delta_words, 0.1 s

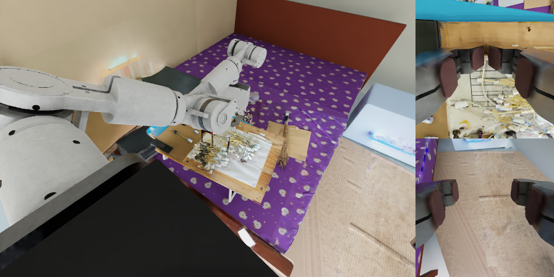R 816 805 139, 53 68 50, 68 0 -73, 101. L 130 790 776, 6 99 10, 86 -1 -51, 16. Base. Head 45 50. Camera 798, 0 76 65, 100 0 0

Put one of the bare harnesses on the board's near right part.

R right 0 tipaway 0 L right 2 tipaway 0 B500500500 E499500
